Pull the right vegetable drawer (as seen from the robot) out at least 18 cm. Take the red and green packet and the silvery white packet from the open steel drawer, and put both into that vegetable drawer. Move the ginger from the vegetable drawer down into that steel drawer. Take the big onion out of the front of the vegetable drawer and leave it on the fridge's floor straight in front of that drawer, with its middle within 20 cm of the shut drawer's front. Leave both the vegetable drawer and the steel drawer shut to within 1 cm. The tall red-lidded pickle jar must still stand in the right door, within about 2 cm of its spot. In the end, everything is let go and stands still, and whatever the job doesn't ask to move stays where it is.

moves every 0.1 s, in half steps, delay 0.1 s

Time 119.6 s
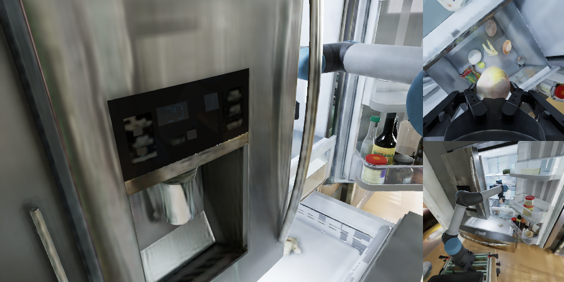C525 R546598462504600508599495514074

R498492501
R501494502
R501496502
hold
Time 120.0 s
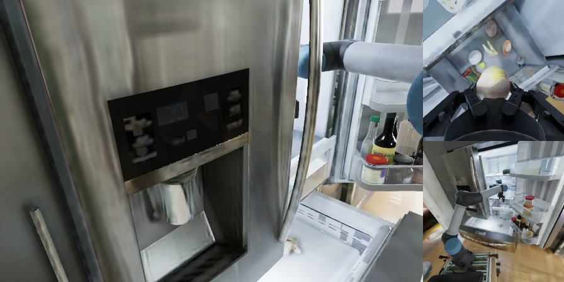C525 R546596462504600508599495514074

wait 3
R506500495498504501490
R522498481499510503490
R545494459497522504490
R571492431495536504490
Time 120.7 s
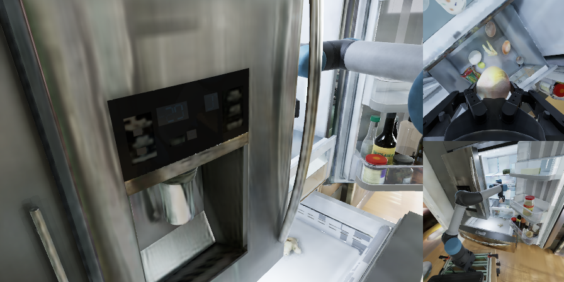C525 R547596461504600508599495512074

R594492400496550506490
R614496371494560507490
R625502348494566507490
R630512330494570507490
